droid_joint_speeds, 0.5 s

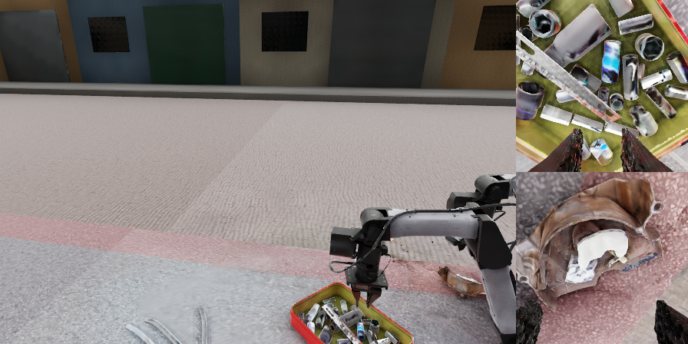R joints 48 103 93 -80 0 -25, 221 16 446, 0 0 -100, 95 -31 0, 72. L joints 44 115 106 -82 0 85, 271 496 436, -1 0 -100, -67 -75 1, 27. Camera -142 1089 1063, 80 -49 -35, -53 -85 0

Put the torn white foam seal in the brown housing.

done
